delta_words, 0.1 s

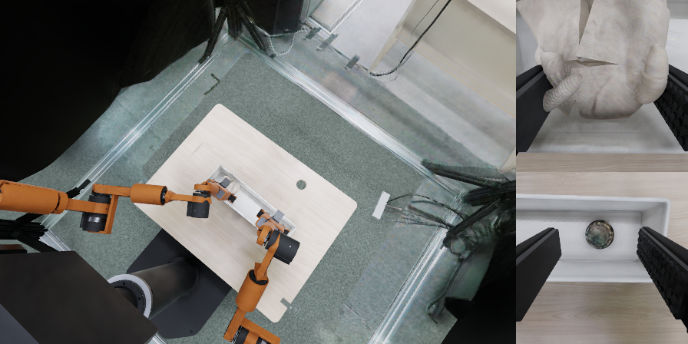R 61 1025 70, 14 97 17, 79 0 -62, 56. L -131 1135 198, 11 99 13, 79 0 -61, 55. Camera 1202, 0 97 24, 100 0 0

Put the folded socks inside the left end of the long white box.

R left 2 down 3 near 2 tipaway 0 close 1 L left 1 down 13 away 2 tipaway 0 close 37
